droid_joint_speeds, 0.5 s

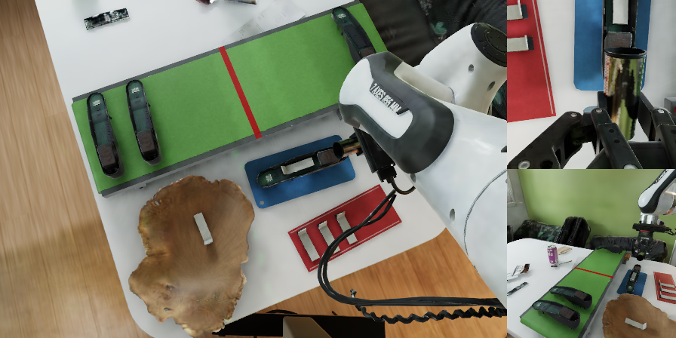R joints 1 20 -8 -123 22 138 44, 545 -34 115, -6 20 -98, 93 37 2, 33. Camera 298 178 854, 24 0 -97, 5 -100 1

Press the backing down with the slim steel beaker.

[-0.04, 0.25, -0.12, 0.14, -0.18, 0.27, -0.01, 1.00]
